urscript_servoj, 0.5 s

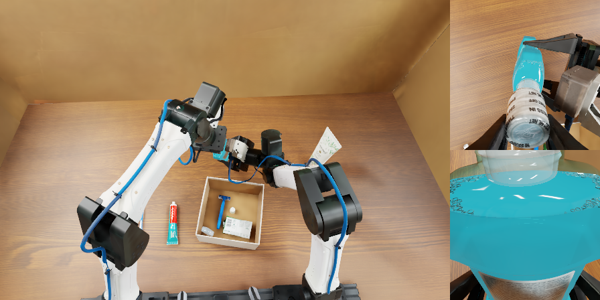R joints 13 120 58 33 -47 -46, 451 -27 90, 43 84 -33, 87 -30 38, 65. L joints -31 117 118 -70 1 -16, 405 7 216, 31 -20 -93, -25 -96 12, 31. Camera 26 -2 854, 49 -3 -87, -5 -100 1
servoj([0.2287, 2.0911, 1.0189, 0.5683, -0.8237, -0.7990]) # right
rq_move(83) # right
servoj([-0.5457, 2.0340, 2.0600, -1.2179, 0.0092, -0.2815]) # left
rq_move(174) # left

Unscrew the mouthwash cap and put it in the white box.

servoj([0.2243, 2.0834, 1.0154, 0.5637, -0.8300, -0.7950]) # right
rq_move(189) # right
servoj([-0.5435, 2.0182, 2.0587, -1.2143, 0.0020, -0.2862]) # left
rq_move(223) # left
